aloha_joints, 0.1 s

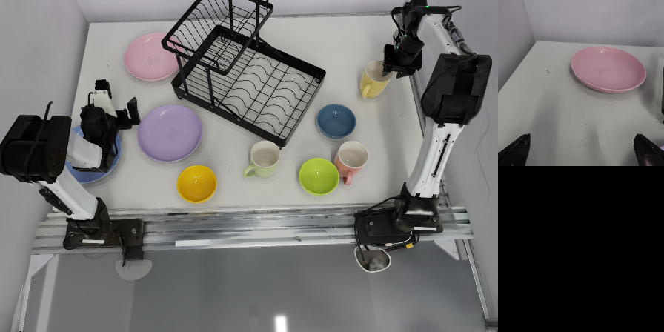R joints -5 123 103 -64 -1 6, 439 -438 96, 11 0 -99, 18 98 2, 42. L joints -4 97 16 61 -3 -4, 379 383 92, 94 -2 -34, 0 -100 4, 95. Camera -240 3 1009, 40 0 -92, -4 -100 -2
[-0.069, 1.691, 0.281, 1.060, -0.048, -0.069, 1.00, -0.094, 2.139, 1.793, -1.112, -0.017, 0.107, 0.44]

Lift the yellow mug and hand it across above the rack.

[-0.069, 1.691, 0.281, 1.060, -0.048, -0.069, 1.00, -0.094, 2.153, 1.762, -1.070, -0.019, 0.080, 0.26]
